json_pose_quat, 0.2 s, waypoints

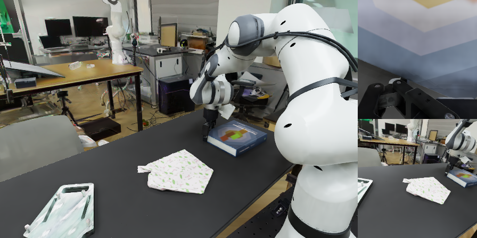R 625 -286 5, 4 4 -100, -47 88 2, 86. Camera -120 472 580, 72 -56 -41, -61 -79 0
{"arm": {"position": [0.625, -0.286, 0.005], "rotation": [0.024, -0.242, 0.970, 0.014], "gripper": 0.086}}

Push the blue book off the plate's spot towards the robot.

{"arm": {"rotation": [0.022, -0.236, 0.972, 0.013]}}
